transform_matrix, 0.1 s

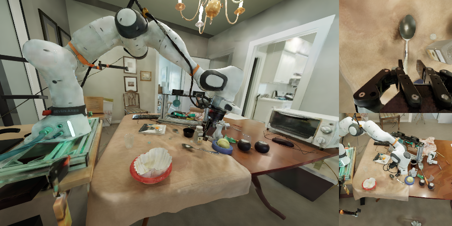R 603 -299 81, -18 16 -97, 66 75 0, 33. Camera 188 -659 323, 46 86 -24, 89 -46 6
matrix: -0.725 0.664 -0.181 0.603 0.646 0.747 0.157 -0.299 0.240 -0.003 -0.971 0.081; gripper: 0.033

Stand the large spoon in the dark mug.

matrix: -0.726 0.664 -0.181 0.603 0.645 0.748 0.155 -0.300 0.239 -0.004 -0.971 0.078; gripper: 0.034
